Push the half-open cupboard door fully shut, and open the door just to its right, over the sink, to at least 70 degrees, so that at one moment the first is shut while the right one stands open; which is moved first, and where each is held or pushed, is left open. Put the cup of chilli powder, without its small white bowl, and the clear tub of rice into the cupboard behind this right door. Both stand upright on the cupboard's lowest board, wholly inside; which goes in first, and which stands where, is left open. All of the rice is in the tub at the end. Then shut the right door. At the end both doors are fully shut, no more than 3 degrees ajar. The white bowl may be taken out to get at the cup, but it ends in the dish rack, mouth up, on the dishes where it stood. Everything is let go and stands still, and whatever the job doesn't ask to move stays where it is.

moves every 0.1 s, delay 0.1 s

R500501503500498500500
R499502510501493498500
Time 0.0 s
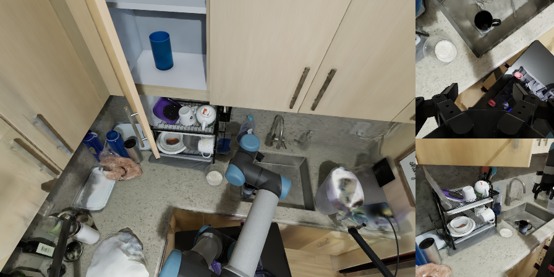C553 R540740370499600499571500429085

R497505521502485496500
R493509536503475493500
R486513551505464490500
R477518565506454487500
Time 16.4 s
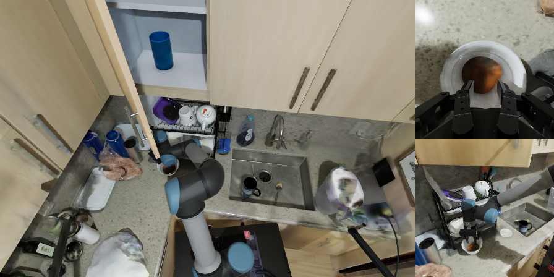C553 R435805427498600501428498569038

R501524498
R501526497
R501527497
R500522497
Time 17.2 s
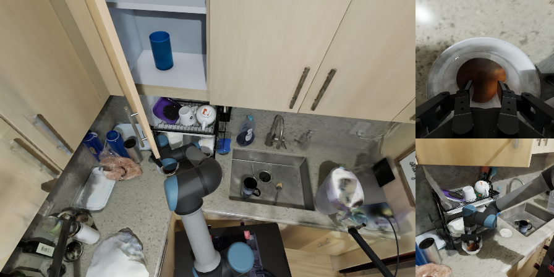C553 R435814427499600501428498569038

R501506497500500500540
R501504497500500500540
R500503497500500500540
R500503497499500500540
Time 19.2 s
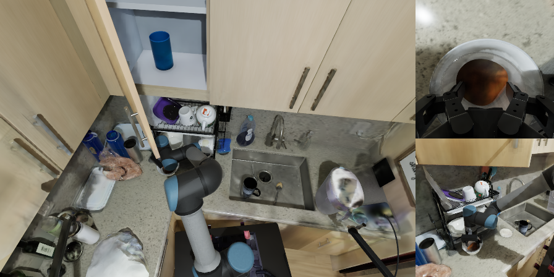C553 R436813425499600501428499569065

R499472495501500500520
R499473495501500500520
R499472495500500500520
R498472495500500500520
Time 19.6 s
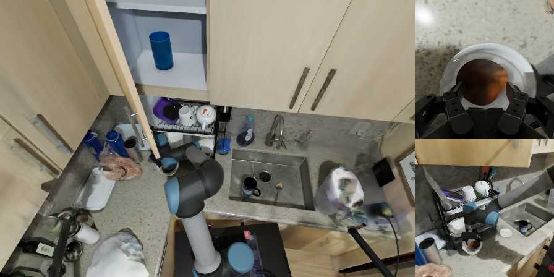C553 R436808424499600501428499569065

R498472495500500500520
R498471495501500500520
R497470496501500500520
R497469496501499500520
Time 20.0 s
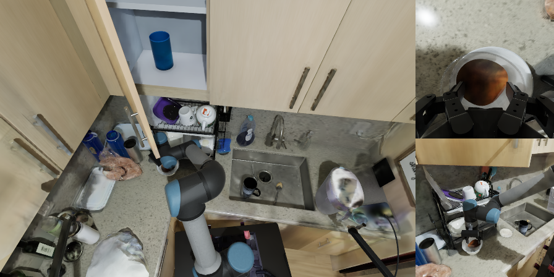C553 R436803422499600500428499569065

R497470497501499500520
R498476498501499500520
R498481500501500500520
R498486501502500500520
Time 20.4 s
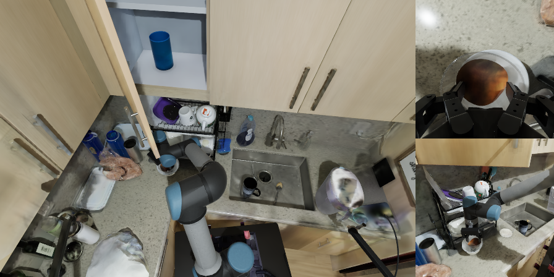C553 R436797421499600500428500569065

R498490502502500500520
R498491503502500500520
R498493503501500501520
R499494503501500501520
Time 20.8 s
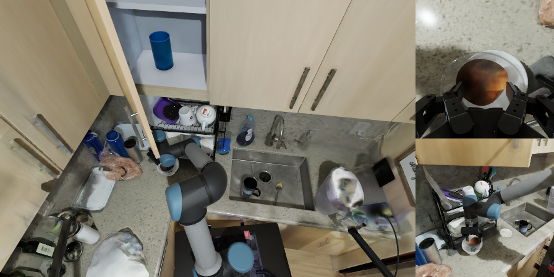C553 R436796420499600500428499569065

R499495502501500501520
R499497501501500500520
R500498501500500500520
R500500501500500500520
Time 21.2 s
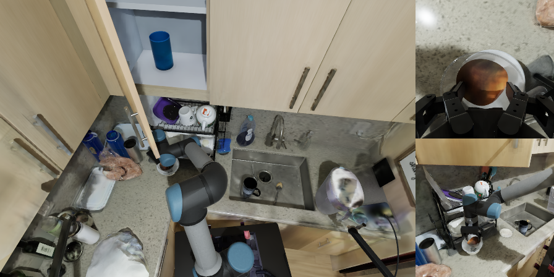C553 R435794421499600501428498569065

R500501500500500500520
R500502500500500500520
R501502499500500500520
R501502499500500500520
R501502499499500500520
R501502499499500500520
R501502499499500500520
R501502499499500500520
R501501499500500500520
R500501499500500500520
R505501496500502500520
R517500485500509500520
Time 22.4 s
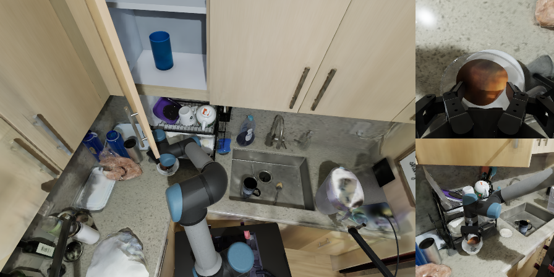C553 R435794421499600501428498569065

R534499468500520500520
R552499448500531500520
R568501427500541500520
R578504410501549500520
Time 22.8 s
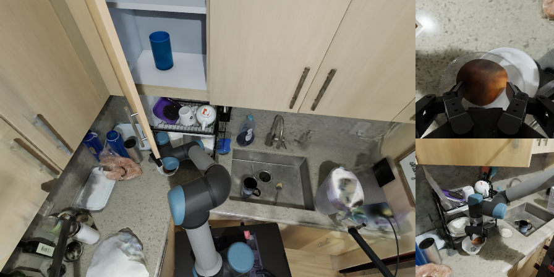C553 R442795414499600500438499578065

R581509399501552500520
R562508420501541499520
R557511421501538499520
R548511429501533500520
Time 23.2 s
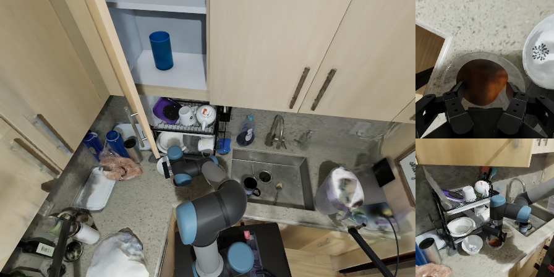C553 R461797394499600501472499596065

R538510441501527500520
R527507458501519500520
R516504475501512500520
R509502487501507500520
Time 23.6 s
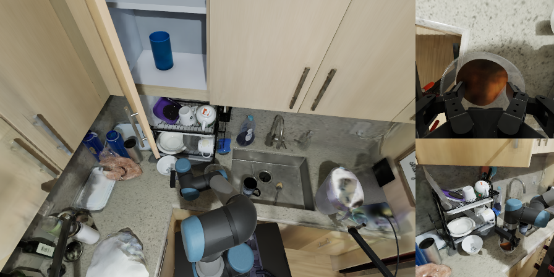C553 R471799379500600501495499600065

R504500495501503500520
R502499498501502500520
R501498500501501500520
R501498501501500500520
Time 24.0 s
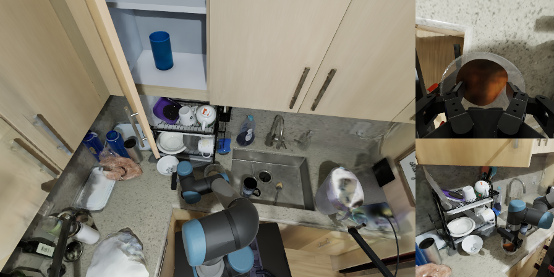C553 R472800377500600501499499600065

R500499501500500500520
R500499501500500500520
R500500501500500500520
R500500501500500500520
R500506501500500500520
R500512501500500500520
R500518500500500500520
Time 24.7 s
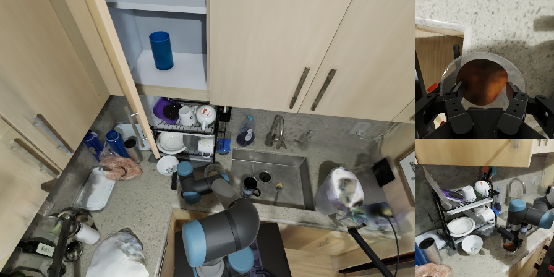C553 R473800377500600502499498600065

R500522500500500500520
R500525499500500500520
R500525499499500500520
R500526499499500500520
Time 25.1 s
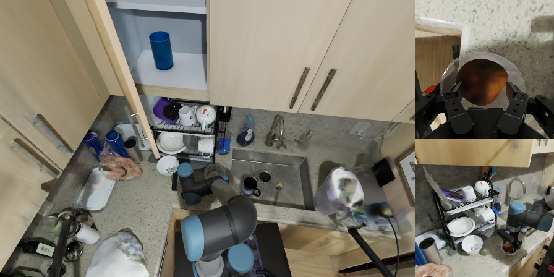C553 R473804377500600502499498600065

R500526498499500500520
R500527498499500500520
R500527498500500500520
R500527498500500500520
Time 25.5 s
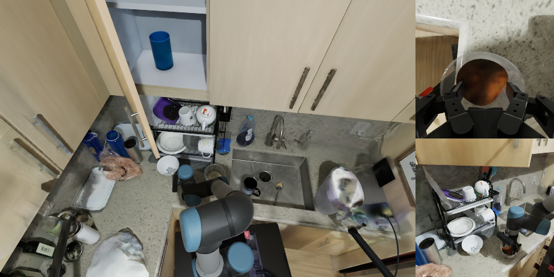C553 R473810377500600502499498600065

R500527498500500500520
R500522498500500500520
R500518498499500500520
R500513498499500500520
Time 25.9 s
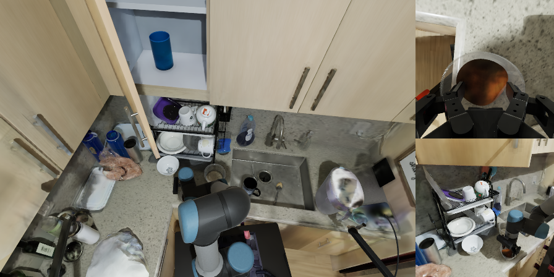C553 R473815377500600502499498600065

R500509498499500500520
R500506498499500500490
R500504498500500500490
R500503498500500500490
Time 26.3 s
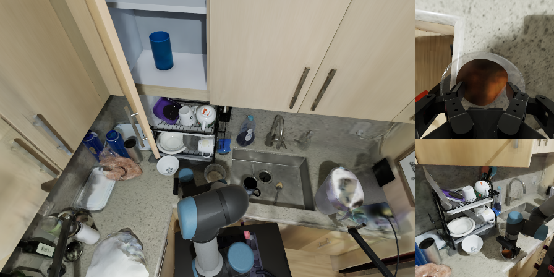C553 R473818377500600502500498600065

R500503498
R500503498
R500502498499500500492
hold
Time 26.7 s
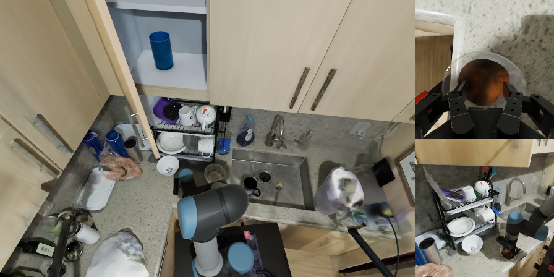C553 R473818377500600502500498600055

hold
R500500500
hold
hold
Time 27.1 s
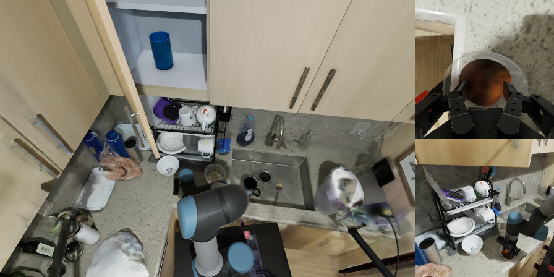C553 R473818377500600502500498600055

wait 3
R500493501
R500488501
R500482501
R499478501
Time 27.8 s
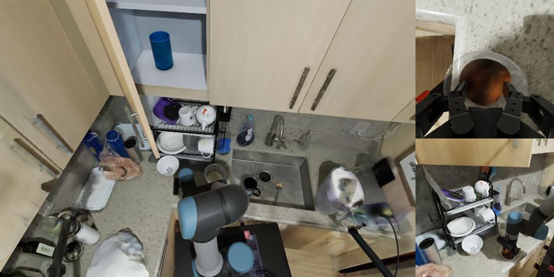C553 R473817377500600501500499600055

R499481501
R499480501
R499479501
R499477501
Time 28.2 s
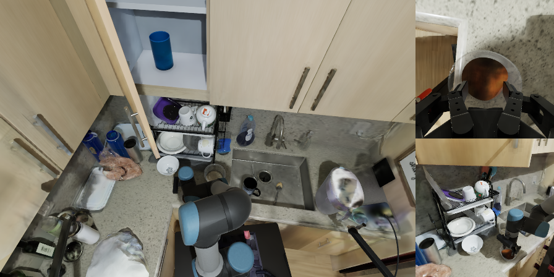C553 R473813377500600501500499600055

R499475501
R499480501
R499485500
R500491500
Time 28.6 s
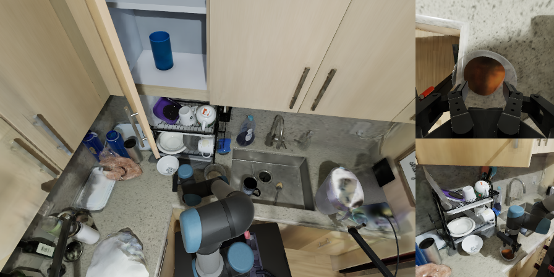C553 R473808377500600501500499600055

R500494500
R500497500
R499498500
R499498500
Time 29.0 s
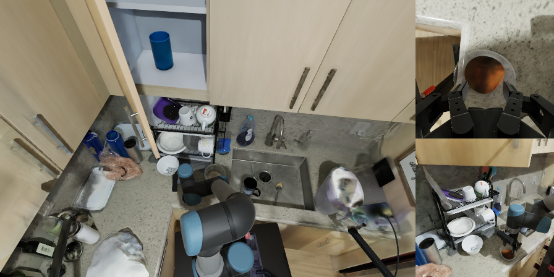C553 R473806377500600501500499600055

hold
hold
hold
hold
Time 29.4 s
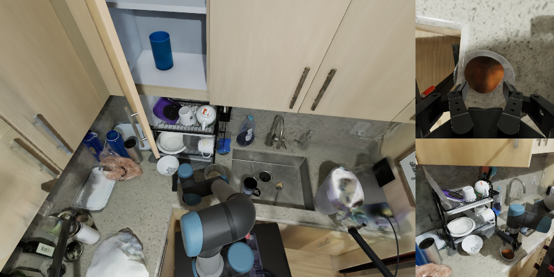C553 R473806377500600502500498600055

hold
R494500508504500498500
R478496529512500495500
R453490555524501493500
R423483575536502493500
R397476581544504496500
R412479563536504498500
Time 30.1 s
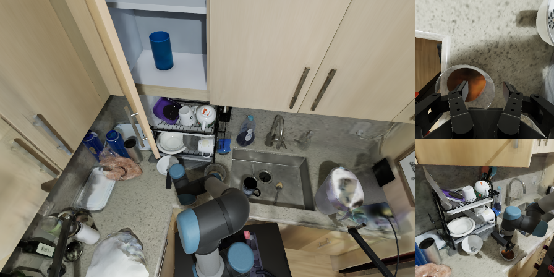C553 R463804388504598518499482598055

R408477550534505502500
R424481533527504504500
R446487521519503504500
R465492512512502503500
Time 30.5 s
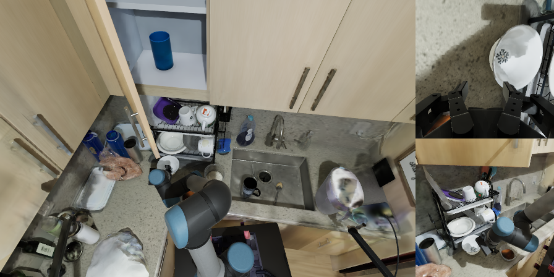C553 R441798401505589546503454589055

R481497506507501502500
R491500503503501501500
R497501502
R499501501
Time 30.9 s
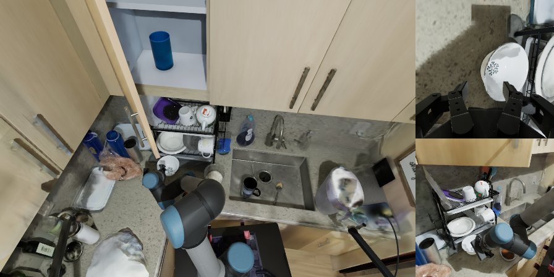C553 R434797403503585552505447585055

hold
hold
hold
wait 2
R501506503500499499477
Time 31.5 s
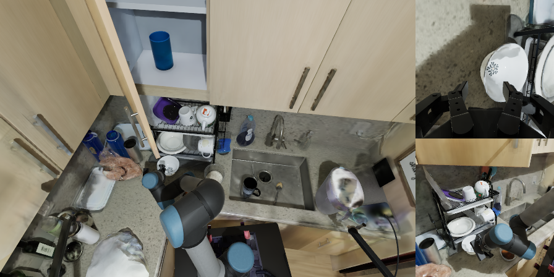C553 R434797403503585553506447585055

R501511506500499499477
R501516509500500500477
R502518511
R502520512500500500485
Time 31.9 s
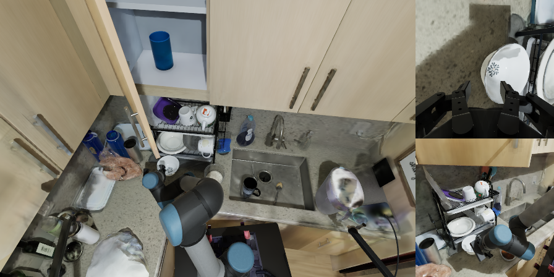C553 R434799404503585553505447585040

R502521513
R501521513
R501521513
R501517511
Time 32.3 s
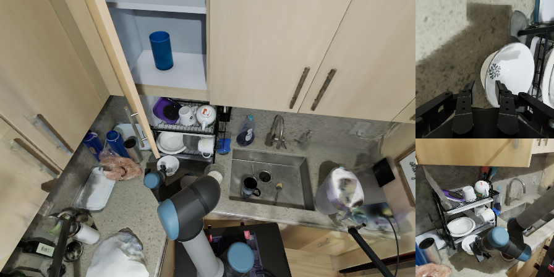C553 R434804407503585553505447585032

R501514509
R501510506
R501506504
R501504503500500500468
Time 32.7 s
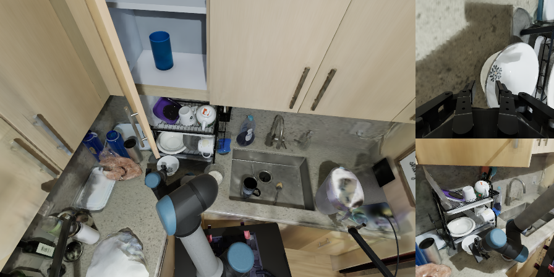C553 R434807409503585553505447585032

R501502502500500500468
R501501502500500500468
hold
R500500501500500500476
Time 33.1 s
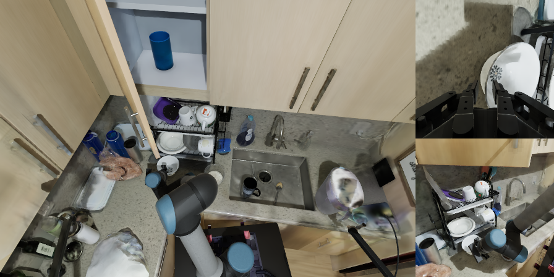C553 R434808409504585553505447585017

R500500500500500500490
R500500500500500500495
R500500500500500500495
R500500500500500500495
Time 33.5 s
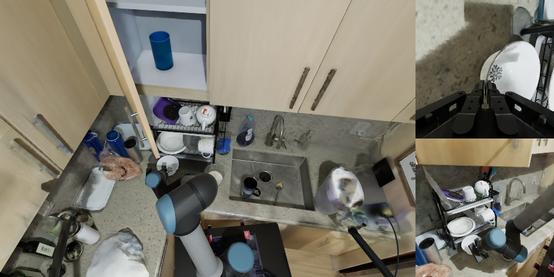C553 R434808409503585553505447585005

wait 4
R500497497
R499495494
R499491490
R499488485
R499486482
R499485479
R499487481
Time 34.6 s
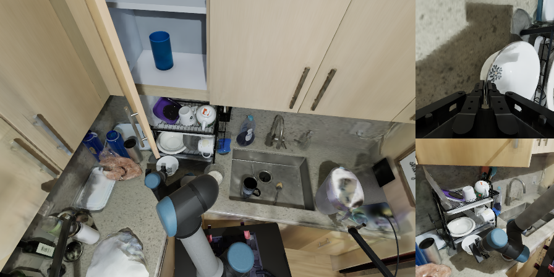C553 R434806407503585553505447585005

R499485484
R499483487
R499480489
R500477490
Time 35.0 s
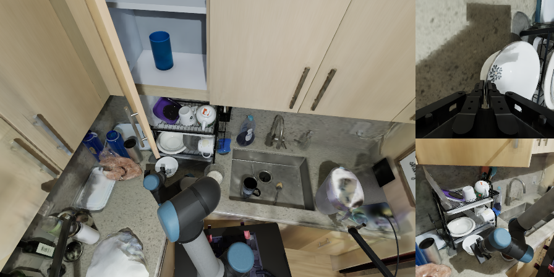C553 R434803403503585553505447585005

R500476490
R500475490
R500479491
R500479493
